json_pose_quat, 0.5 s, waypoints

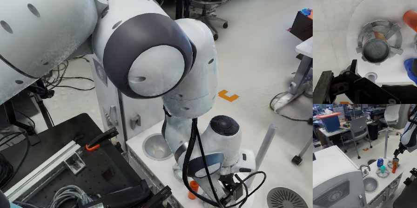R 592 -131 154, 18 -3 -98, 2 100 -3, 88. Camera 161 -345 913, 44 61 -66, 81 -58 0
{"arm": {"position": [0.592, -0.131, 0.154], "rotation": [0.093, 0.008, 0.996, -0.015], "gripper": 0.088}}

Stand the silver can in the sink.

{"arm": {"position": [0.605, -0.136, 0.112], "rotation": [0.093, 0.169, 0.981, -0.030]}}
